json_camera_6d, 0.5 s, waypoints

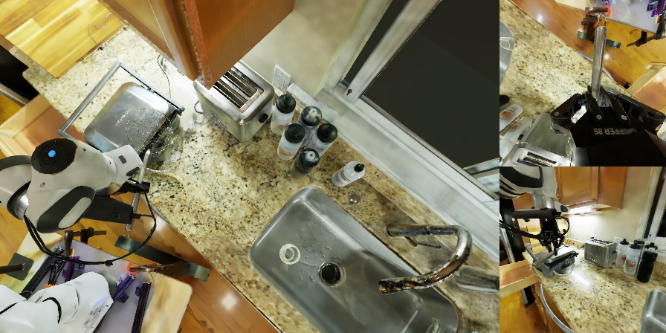R -335 70 774, 1 27 96, -99 -12 4, 21. Camera 1001, 0 -25 -97
{"arm": {"position": [-0.335, 0.070, 0.774], "rotation": [-0.125, 0.957, -0.262, -0.992, -0.118, 0.042], "gripper": 0.021}}

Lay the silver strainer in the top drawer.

{"arm": {"position": [-0.525, -0.022, 0.792], "rotation": [0.023, 0.969, -0.248, -1.000, 0.020, -0.012], "gripper": 0.000}}
